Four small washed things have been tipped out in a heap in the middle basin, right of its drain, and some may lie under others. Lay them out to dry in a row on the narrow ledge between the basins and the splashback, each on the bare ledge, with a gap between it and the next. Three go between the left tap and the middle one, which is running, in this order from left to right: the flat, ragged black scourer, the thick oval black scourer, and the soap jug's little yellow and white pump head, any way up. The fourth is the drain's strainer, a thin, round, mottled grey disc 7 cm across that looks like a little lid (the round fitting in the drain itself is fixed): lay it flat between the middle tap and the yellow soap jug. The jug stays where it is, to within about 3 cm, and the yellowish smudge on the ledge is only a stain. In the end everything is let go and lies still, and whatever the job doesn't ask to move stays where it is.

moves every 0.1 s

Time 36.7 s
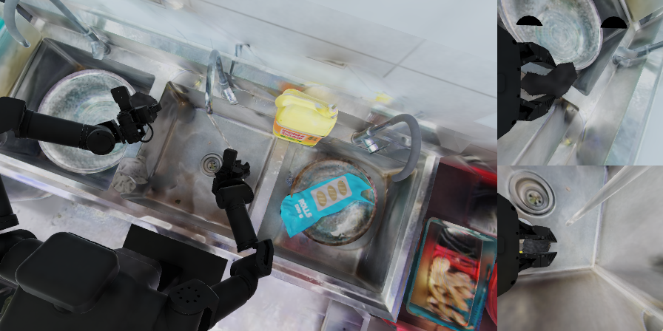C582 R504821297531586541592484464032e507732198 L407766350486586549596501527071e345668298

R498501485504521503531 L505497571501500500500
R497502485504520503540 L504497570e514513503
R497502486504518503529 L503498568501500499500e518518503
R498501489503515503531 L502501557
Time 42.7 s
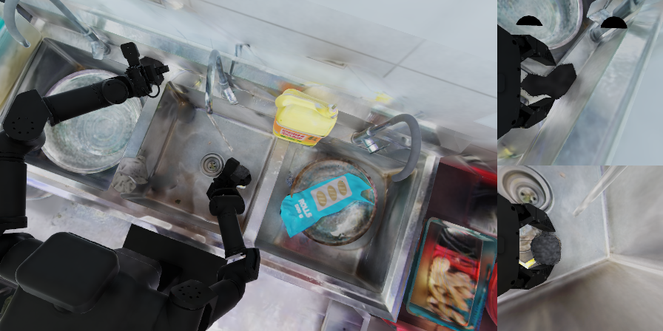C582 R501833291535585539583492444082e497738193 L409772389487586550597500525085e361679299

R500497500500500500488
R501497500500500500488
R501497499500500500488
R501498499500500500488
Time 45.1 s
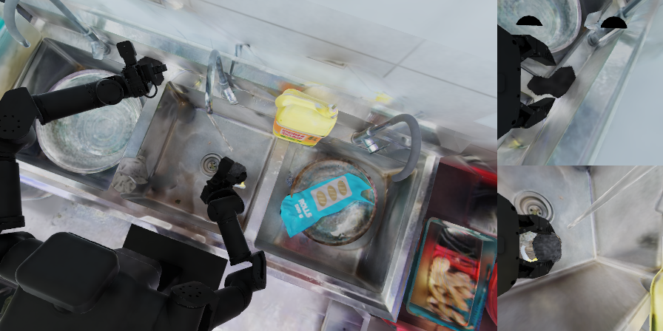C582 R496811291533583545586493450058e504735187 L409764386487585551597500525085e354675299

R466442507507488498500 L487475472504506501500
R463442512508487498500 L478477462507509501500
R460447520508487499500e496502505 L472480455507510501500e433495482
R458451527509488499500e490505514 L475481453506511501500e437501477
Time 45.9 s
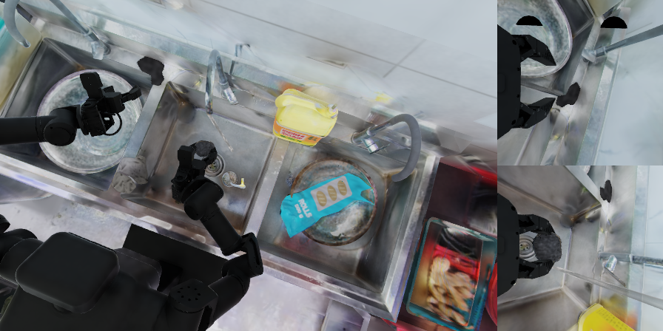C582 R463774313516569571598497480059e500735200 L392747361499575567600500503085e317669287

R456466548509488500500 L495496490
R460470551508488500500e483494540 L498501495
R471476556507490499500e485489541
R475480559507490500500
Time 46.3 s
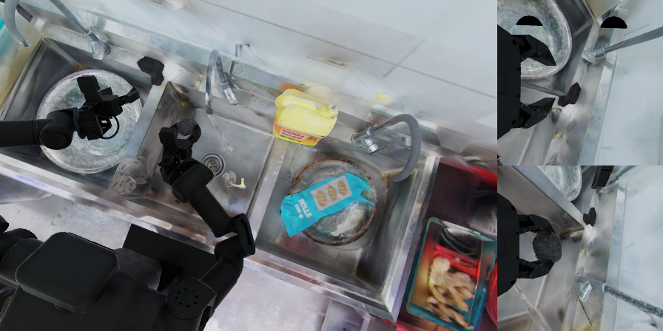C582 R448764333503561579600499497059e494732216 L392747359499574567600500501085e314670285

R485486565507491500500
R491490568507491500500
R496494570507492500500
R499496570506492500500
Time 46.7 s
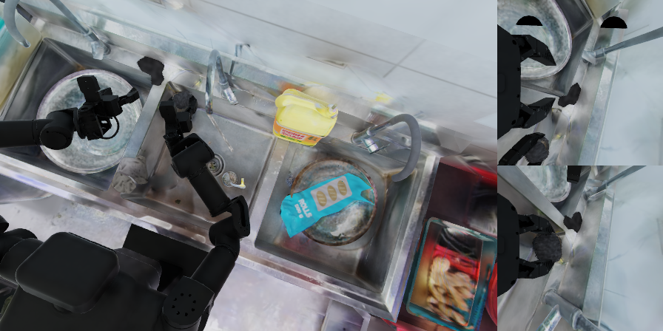C582 R444761361491553584599501510058e490723231 L392747359499574567600500502085e314670285

R499498561505493500500
R500498553505495500500
R499507536503497500500
R499515524
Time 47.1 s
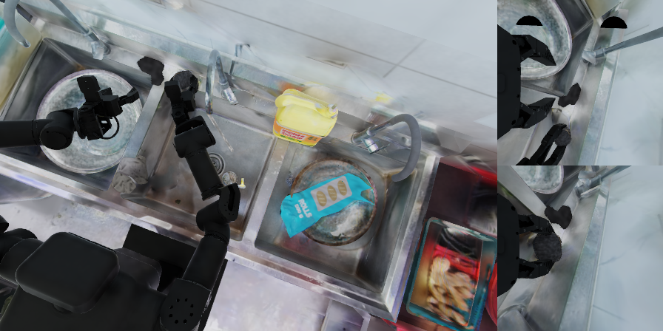C582 R444763379485548586599502517058e482714243 L391747359499574567600500502085e314670285

R498516512e490478518
R501511506
R501505503
R500502501
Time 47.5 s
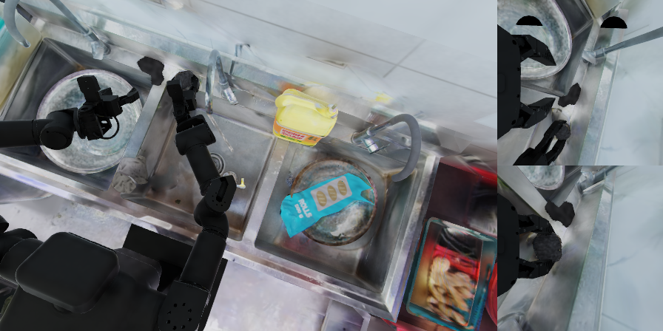C582 R444767381485549586599501517058e480708247 L392747359499574567600500502085e314670285

R499498501500499499526
R499498501500500500526
R499498501500500500521
R499499500500500499508
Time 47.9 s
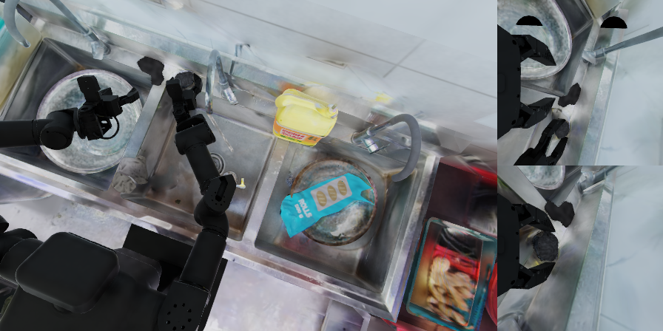C582 R444767381485549586599501517082e480707248 L392747359499574567600500502085e314670285

hold
hold
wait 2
R500490494
R501479488
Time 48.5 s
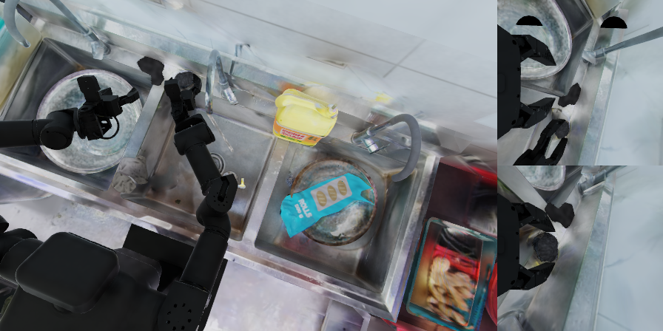C582 R443764380486549586599499517084e483707247 L392747359499574567600500502085e314670285

R504477479
R505479472498501500500
R504491454494504499494
R502496441492505498494
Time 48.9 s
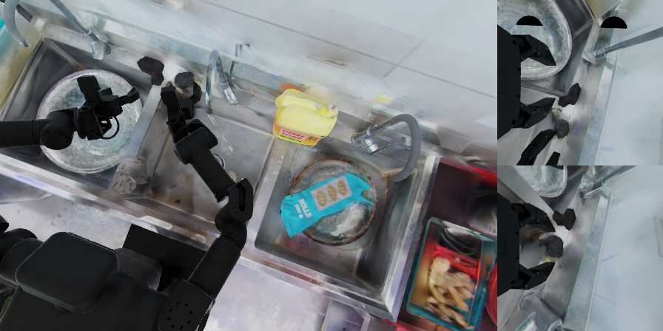C582 R445758365491554583599498512081e497709241 L392747359499574567600500502085e314670285

R501504432490505497489
R503503431489506497492
R506504432489506498489
R510507435490506498492
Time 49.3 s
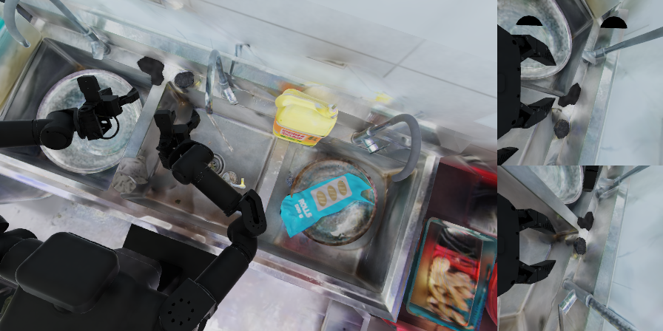C582 R448760338501567574600495503070e506714231 L392747359499574567600500502085e314670285

R518513439490506497490e512518471
R522517441489506497493e511517470
R532522446488507498490
R537525449489507498492
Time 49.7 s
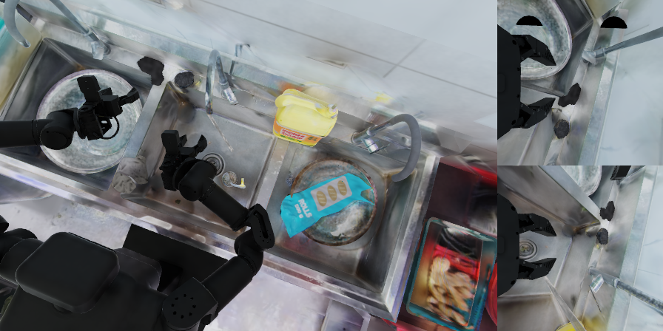C582 R458767314510577562599490495059e512719220 L392747359499574567600500502085e314670285

R544528452489508498489
R544530452488507498492
R547530454489507498490
R547530454489508498493e519498465
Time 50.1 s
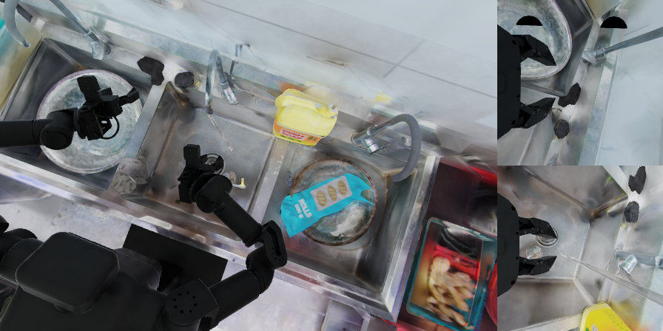C582 R476778296518586548598486487048e521718207 L392747359499574567600500502085e314670285

R545536459489508498491e514498468
R543541464490507498493
R542550471491506498492
R541555478491506498494
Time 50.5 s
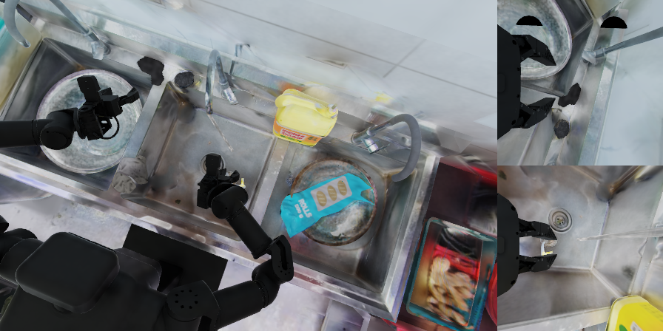C582 R492796283523591535597482481039e524717198 L392747359499574567600500502085e314670285

R534557482492505499494
R530556486493504499500
R517550490495503499500
R508543494e485515500
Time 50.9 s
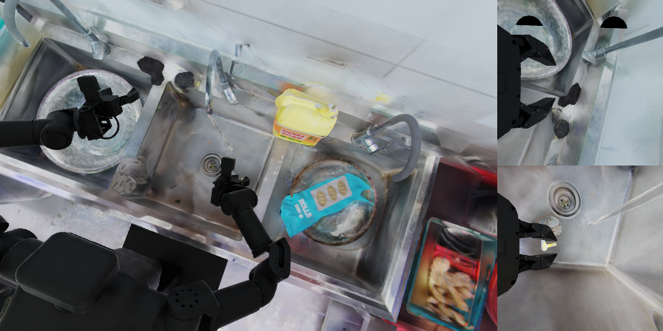C582 R501816279526593527595480478035e522720198 L392747359499574567600500502085e314670285

R501531497e487513499
R501523496
R501510499
R500504498
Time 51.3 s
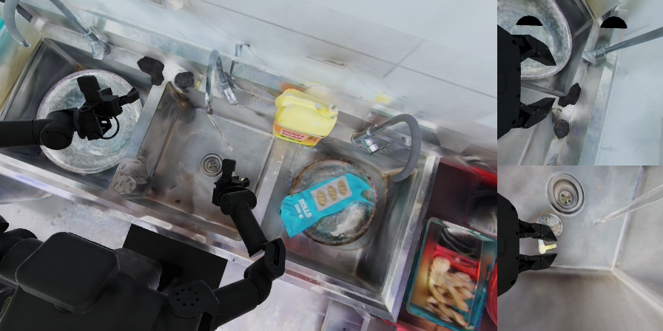C582 R502824279526593526595480478035e518723198 L392747359499574567600500502085e314670285

hold
hold
R501504499
R501507499
R501507499
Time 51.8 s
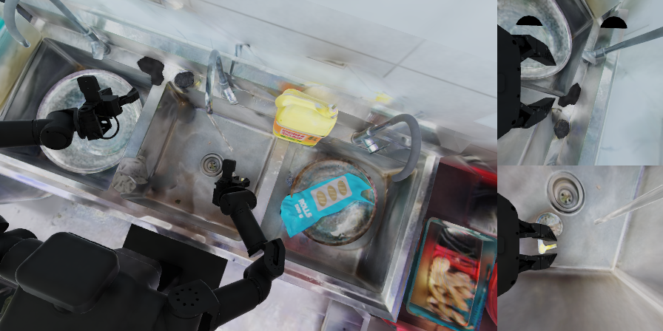C582 R502825279526593526595480478035e518724198 L392747359499574567600500502085e314670285

R500506499
R501507499
R501507499
R501507499
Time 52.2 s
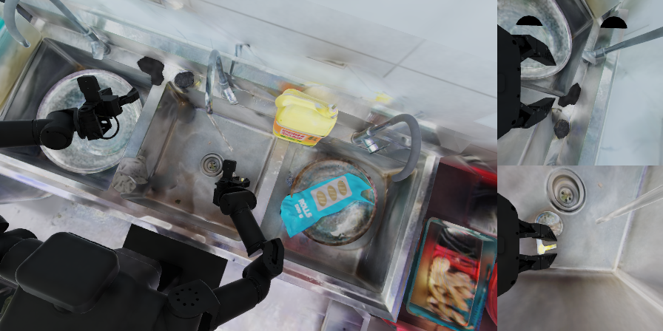C582 R502828279526593526595480478035e517724198 L392747359499574567600500502085e314670285

R500507499
R500506499
R501507499
R501508499
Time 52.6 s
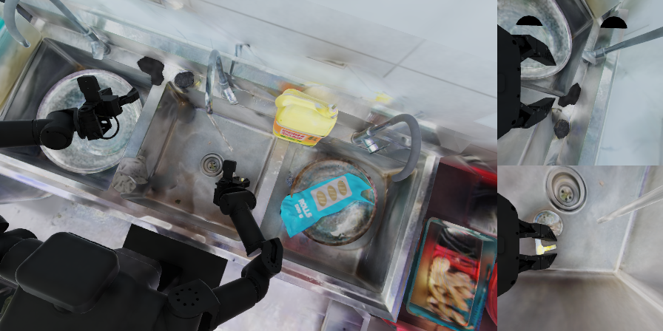C582 R502830279526593526595480478035e516725199 L392747359499574567600500502085e314670285

R501506499
R500500500
R500500500
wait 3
R500500499500500500494
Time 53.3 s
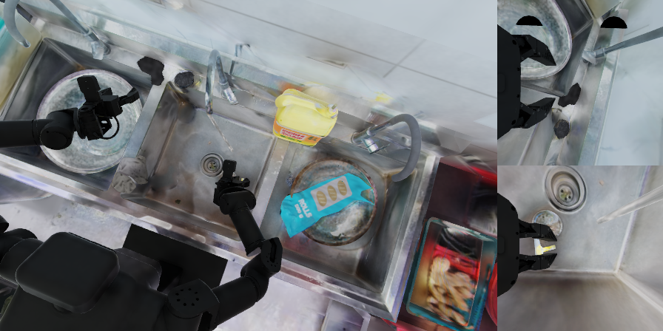C582 R502830279526593526595480478034e516725199 L392747359499574567600500502085e314670285

R500500500500500500494
R501500500500500500488
R501500500500500500488
R501500499500500500488
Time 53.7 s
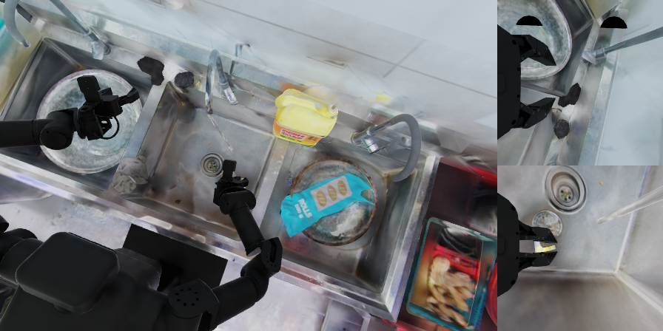C582 R502830279526593526595480478021e516725199 L392747359499574567600500502085e314670285

R501500499500500500488
R501499500500500500489
R500499500500500500491
R499496500500500500493
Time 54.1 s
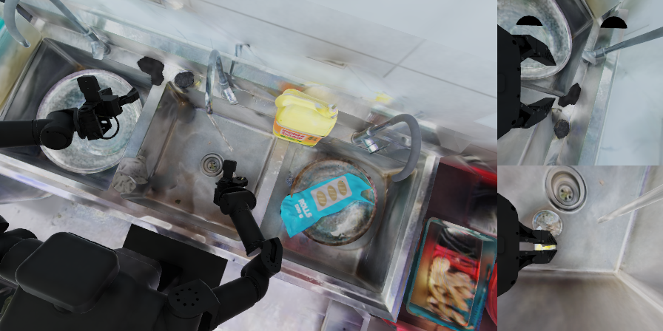C582 R502830279526593526595479478013e516725199 L392747359499574567600500502085e314670285

R499493500500500500495
R500486501501500500495
R501481501501500500504
R501481501
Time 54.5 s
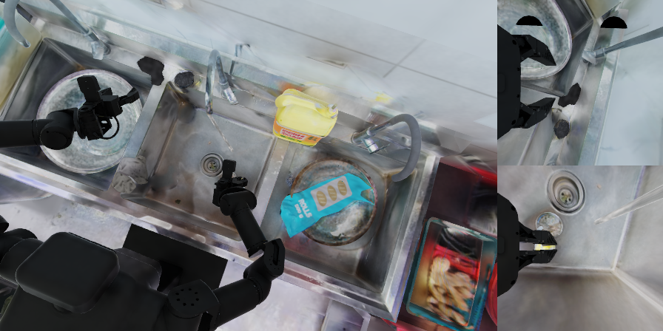C582 R502825278526593526595480478012e518724198 L392747359499574567600500502085e314670285

R500483502
R500490502
R500496503
hold
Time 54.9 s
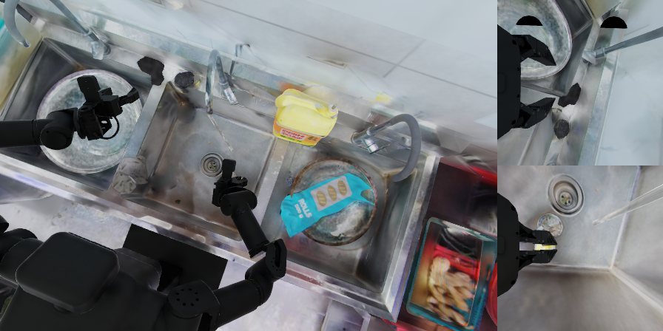C582 R502822279526593527595480478012e519723197 L392747359499574567600500502085e314670285

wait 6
R494489502501500501500
R487478505503500501500
R477462509505500501500
R470452510506500501500
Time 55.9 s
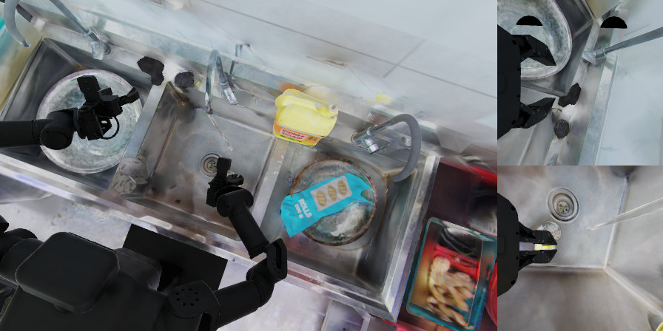C582 R496810281526592530595481476012e520722197 L392747359499574567600500502085e314670285

R464446517508500502500
R462446520508500503500
R460448528509500503500e484510514
R460451534509500502500e479512521
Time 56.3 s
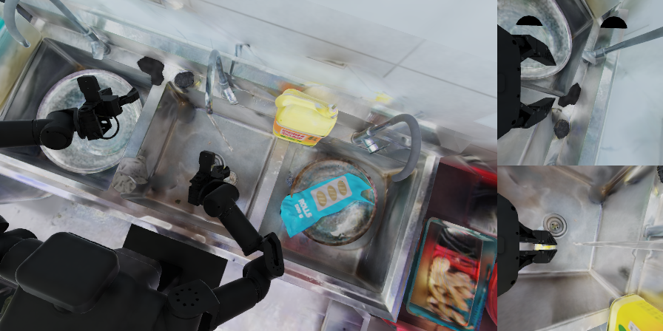C582 R484792288525589539595485474012e518724199 L392747359499574567600500502085e314670285

R459457540509501502500
R459460546508500502500
R461463549508500502500
R461464550508500501500
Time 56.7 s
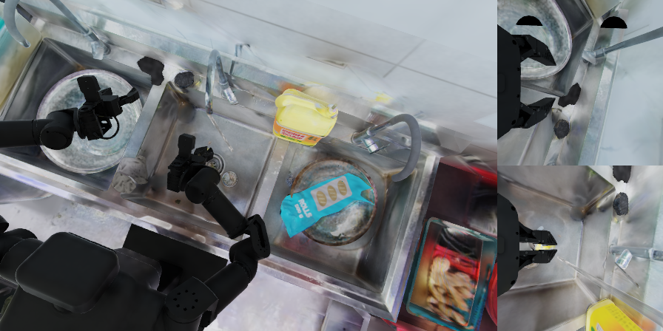C582 R466774308523584550595490471012e506726215 L392747359499574567600500502085e314670285

R468467551508500501500
R473470553508500501500
R487476556508501501500
R493481557507501501500
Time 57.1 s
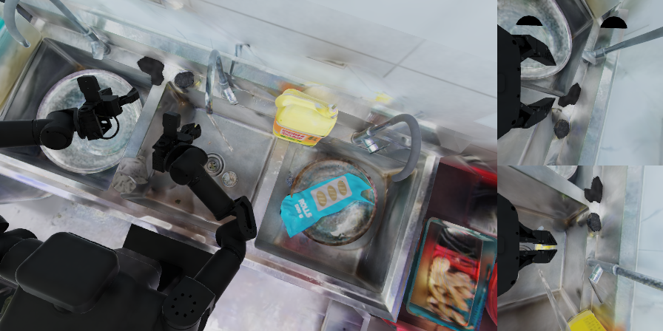C582 R458764330522578558595495470012e496722230 L392747359499574567600500502085e314670285

R509487560506501500500
R516490562506500500500
R526494563506501499500
R527496562506502500500
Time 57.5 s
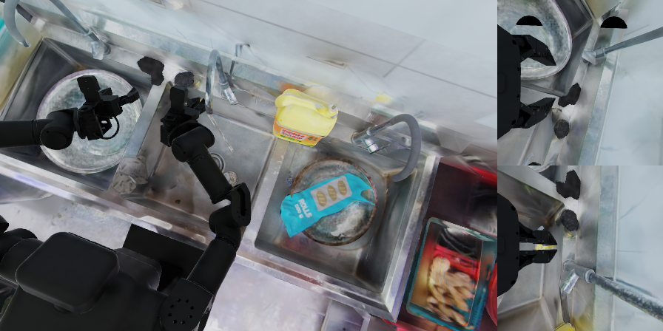C582 R464761355521573565595499470012e491712241 L392747359499574567600500502085e314670285

R525498553505502500500
R522498545504501499500
R514507531
R509514521
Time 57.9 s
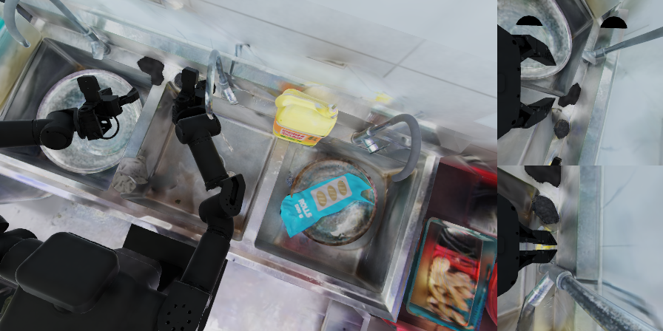C582 R471762372522570568595501469012e485704249 L392747359499574567600500502085e314670285

R504516510
R502513504
R500507501
R500503500
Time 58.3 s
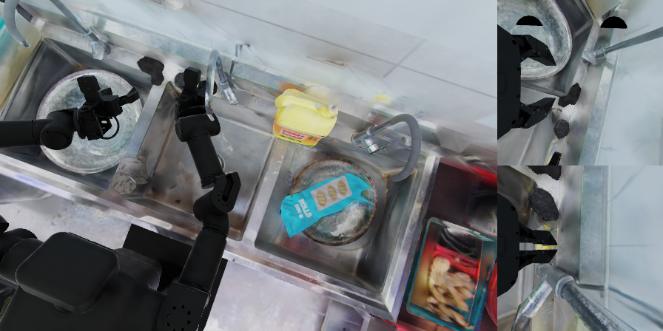C582 R472767373523570568595500469012e481702250 L392747359499574567600500502085e314670285

R500499500501500500516
R500499500501500500516
R500501500500500500513e504496501
R500502500500500500505e503495502
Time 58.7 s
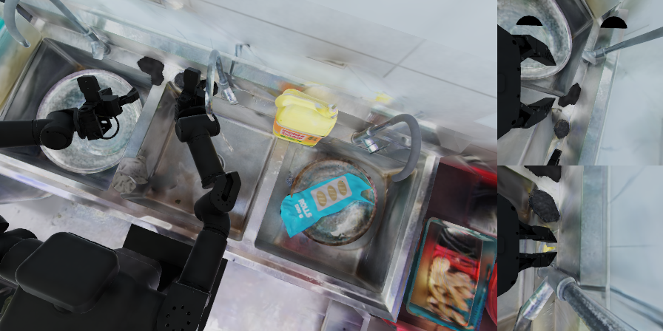C582 R471767373522570568595501469026e482702250 L392747359499574567600500502085e314670285

R503498501
hold
hold
hold
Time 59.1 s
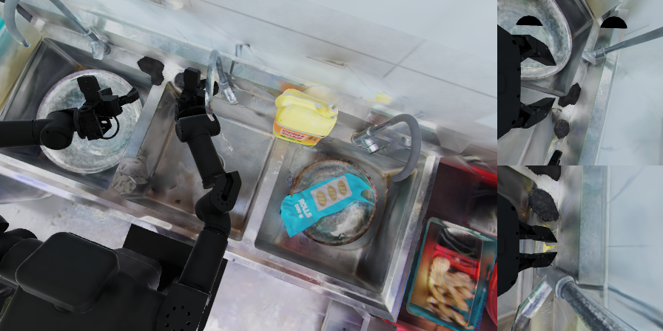C582 R472766373522569569595500469027e482701251 L392747359499574567600500502085e314670285

hold
hold
hold
hold
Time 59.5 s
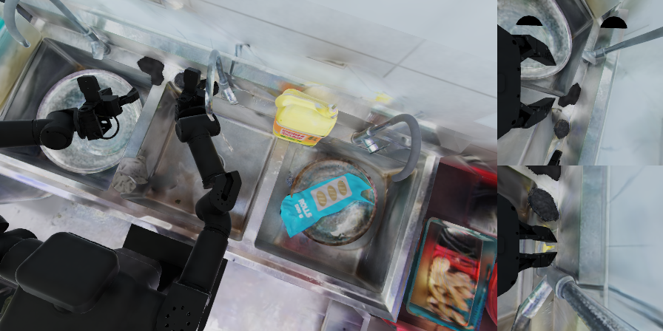C582 R472766373522569569595500469027e483701250 L392747359499574567600500502085e314670285

hold
R499490495
R497480490
R491477483
R487481477499499501500
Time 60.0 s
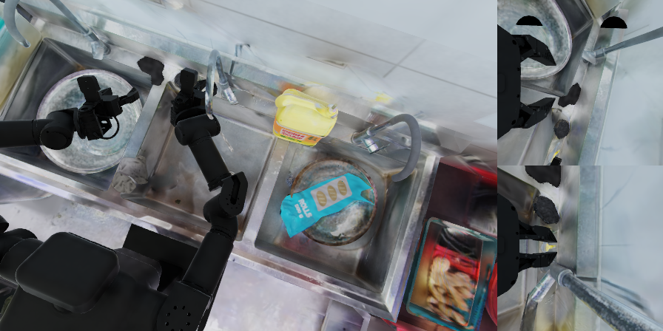C582 R471759368523569568595499468027e489703248 L392747359499574567600500502085e314670285

R478492461497499501509
R473500450497499501509
R466507442497498501513
R467507439496498501509
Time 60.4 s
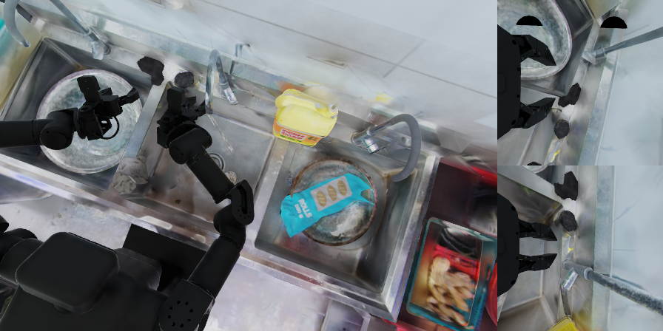C582 R461758348523572565595498468038e496711240 L392747359499574567600500502085e314670285

R471508440496498501512
R479510442496498501509
R490516443496498501513
R499519445496499501509
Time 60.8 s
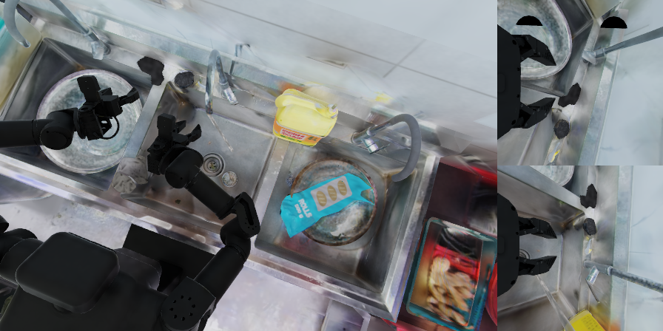C582 R454762325522576562595497470051e501720228 L392747359499574567600500502085e314670285

R512525446496499500513
R520528447496499500509
R530532448495499500512
R534532449496499500509
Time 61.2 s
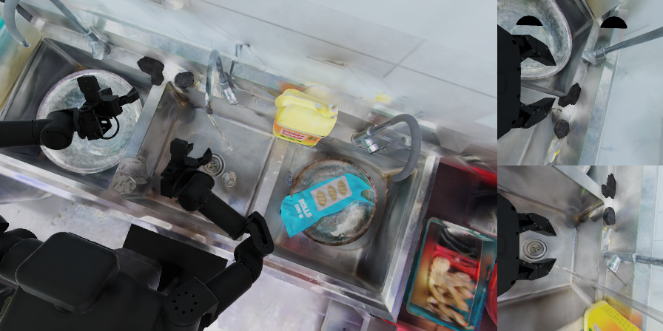C582 R464772305521579558596496472064e512723212 L392747359499574567600500502085e314670285

R537534452496500499512
R534537453495499499509
R531544461496499500511
R529549468496500500508e510499463
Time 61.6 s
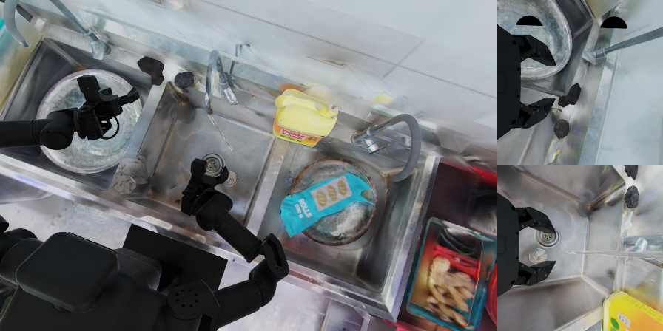C582 R477788289520581555596494473077e522721196 L392747359499574567600500502085e314670285

R526558475495500499510e499506472
R523563483496500499507
R520563488497500499507
R515560490497500500505
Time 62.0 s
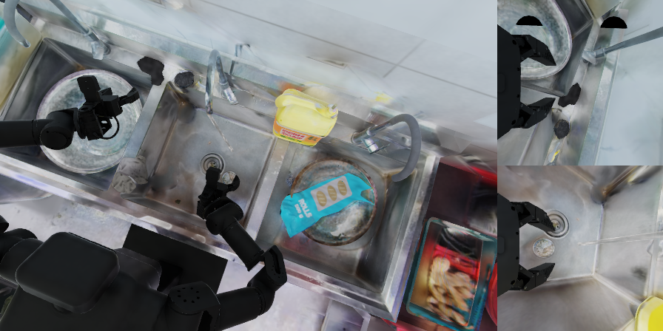C582 R485811284520583552596493474086e520724189 L392747359499574567600500502085e314670285

R508551493
R503543495
R498530497
R498521497
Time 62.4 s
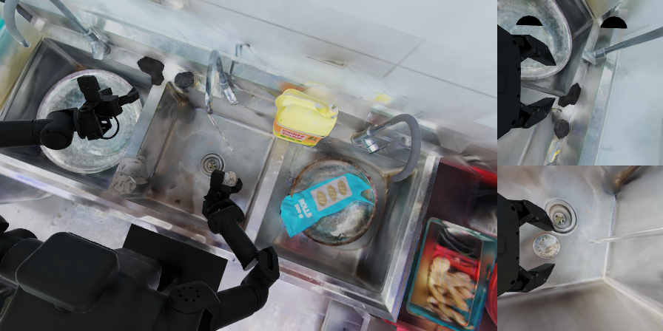C582 R487826283521584551596492474088e515728190 L392747359499574567600500502085e314670285

R499510500e492507498
R499504499e494504497
hold
hold
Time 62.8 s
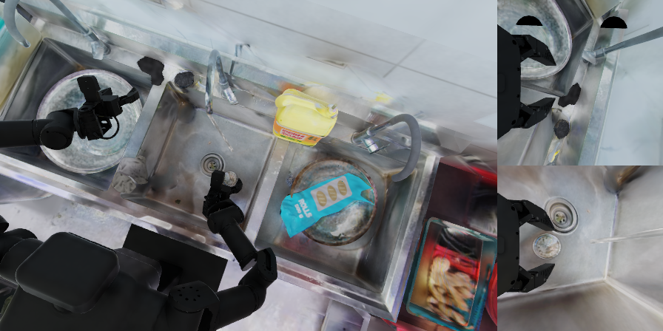C582 R487828282521584551596492474088e513729189 L392747359499574567600500502085e314670285

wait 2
R499503500
R499506500
R500507499
R500507499
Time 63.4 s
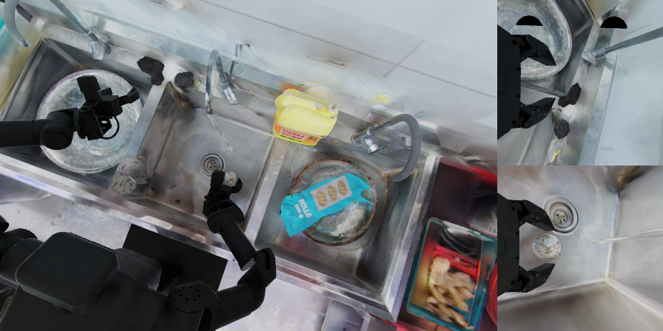C582 R487830283521584551596492474088e512730189 L392747359499574567600500502085e314670285

R500508499
R499506499
R499506498
R499507499
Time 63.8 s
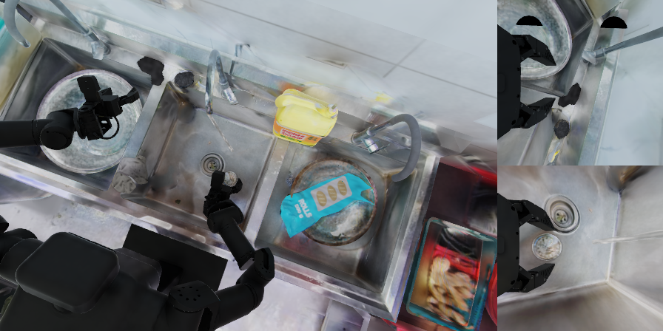C582 R487832283521584551596492474088e511730190 L392747359499574567600500502085e314670285

R500507499
R500507499
R500508499
R499506499
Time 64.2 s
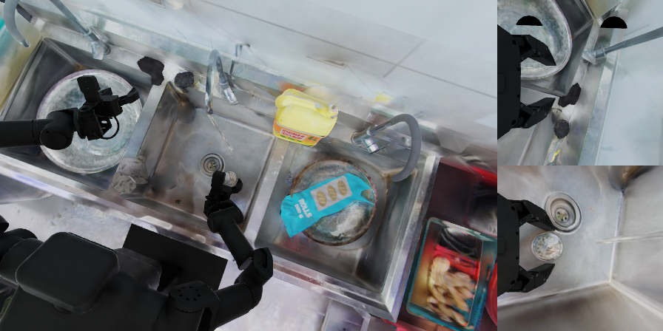C582 R487834283521584551596492474088e510731190 L392747359499574567600500502085e314670285

R499506499
R500500500
R500500500
hold
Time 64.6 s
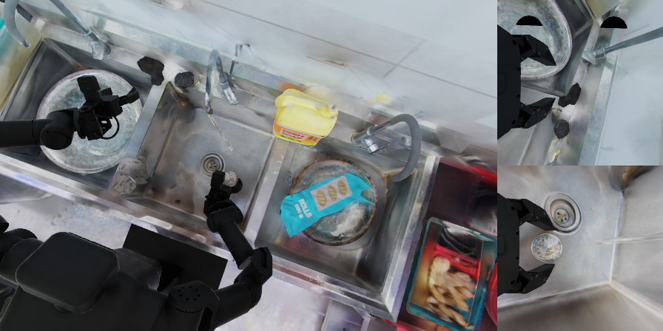C582 R487835283520584551596492474090e510731190 L392747359499574567600500502085e314670285

hold
hold
R500500500500500500494
R500499500500500500494
R500498499500500500488
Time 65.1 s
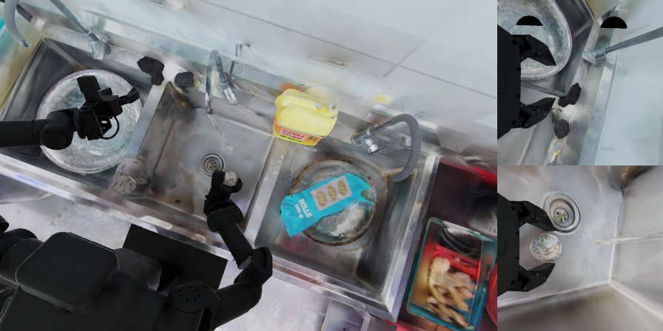C582 R487834283521584551596492474085e510731190 L392747359499574567600500502085e314670285

R500497499500500500488
R500497499500500500488
R500498499500500500488
R500498499499500500488
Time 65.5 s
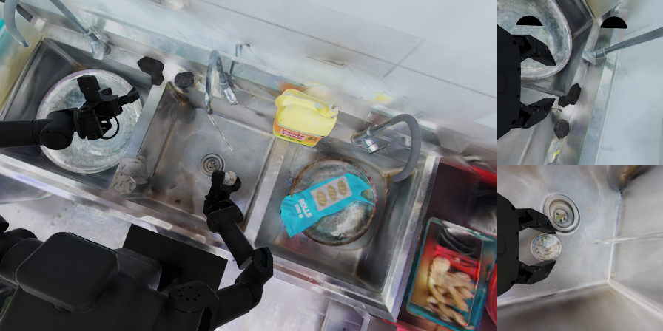C582 R487833283521584551596492474071e510731190 L392747359499574567600500502085e314670285

R500499499499500500488
R499500500500500500488
R500500499500500500488
R500497499500500500494
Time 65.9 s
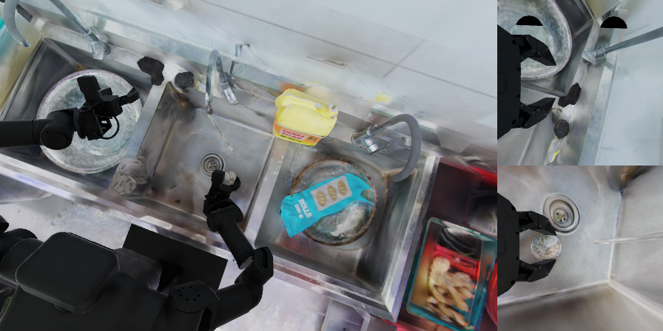C582 R487833283521584550596492474067e511731190 L392747359499574567600500502085e314670285

R500493499500500500494
R500486500500500500494
R501481501500500500504
R501481502
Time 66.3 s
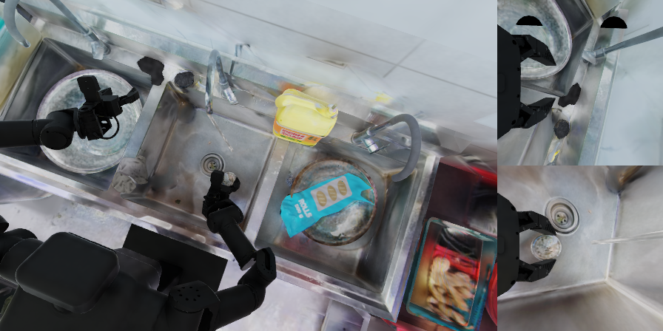C582 R487828282521584550596492474067e513729189 L392747359499574567600500502085e314670285

R501482503
R501489503
R501494503
R502498502
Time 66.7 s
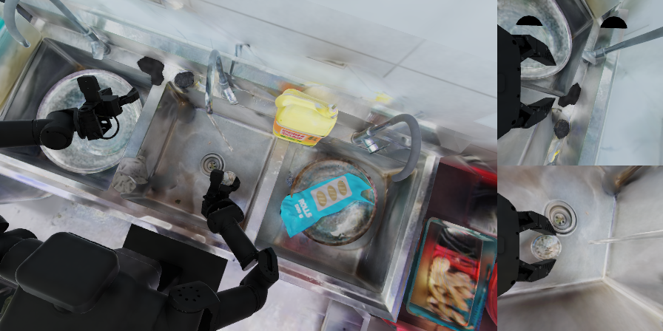C582 R487825283521584550596492474067e515728189 L392747359499574567600500502085e314670285

R501498501
R501498501
R501498502
R501499501
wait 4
R504488503
R507476507501501500500
